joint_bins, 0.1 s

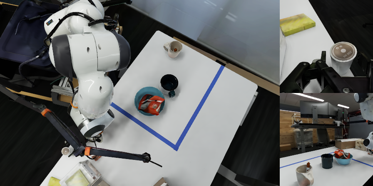R joints -41 48 -29 -129 -110 138 1, -1 -549 34, -58 -69 -43, -76 65 1, 60. Camera 376 -425 997, -7 29 -96, 97 23 0

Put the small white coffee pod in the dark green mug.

128 128 128 128 128 128 128 58
